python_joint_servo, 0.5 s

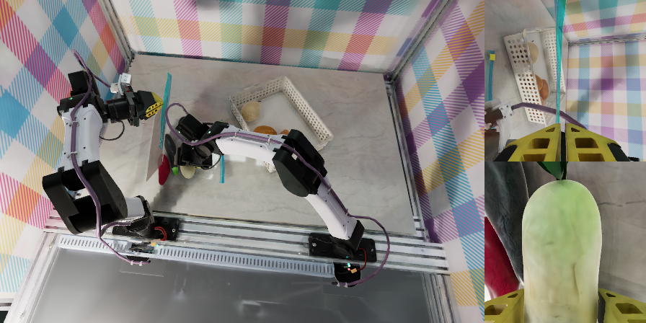R joints 64 134 108 -36 -11 56, 220 211 38, 3 49 -87, 19 -86 -47, 49. L joints 26 71 59 -49 72 -22, 294 274 257, 55 -78 -29, 6 -31 95, 3. Camera -185 3 860, 47 3 -88, 10 -100 2
right.servo_j([1.118, 2.340, 1.884, -0.635, -0.191, 0.976])
right.gripper.move(0.049)
left.servo_j([0.455, 1.237, 1.025, -0.856, 1.249, -0.383])
left.gripper.move(0.003)

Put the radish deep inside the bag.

right.servo_j([1.115, 2.335, 1.891, -0.636, -0.189, 0.971])
right.gripper.move(0.064)
left.gripper.move(0.000)
